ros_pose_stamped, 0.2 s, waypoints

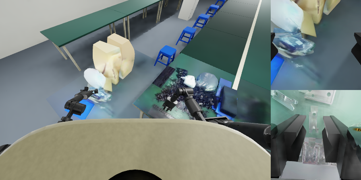R 474 -321 18, -1 1 -100, -59 -81 0, 19. L 608 416 186, 75 2 -66, 1 -100 -3, 78. Base. Camera 120 0 935, 54 0 -84, 0 -100 0
right_pose: {position: {x: 0.4736, y: -0.3208, z: 0.0179}, orientation: {x: -0.950, y: 0.311, z: 0.006, w: 0.002}}
right_gripper: {position: 0.0189}
left_pose: {position: {x: 0.6082, y: 0.4159, z: 0.1862}, orientation: {x: -0.910, y: 0.002, z: -0.415, w: 0.014}}
left_gripper: {position: 0.0776}
base: {forward: 0.0000, left: 0.0000, turn_left: 0.000}

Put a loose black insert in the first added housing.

right_pose: {position: {x: 0.4745, y: -0.3198, z: 0.0163}, orientation: {x: -0.950, y: 0.311, z: 0.006, w: 0.002}}
right_gripper: {position: 0.0200}
left_pose: {position: {x: 0.6082, y: 0.4161, z: 0.1863}, orientation: {x: -0.910, y: 0.002, z: -0.415, w: 0.013}}
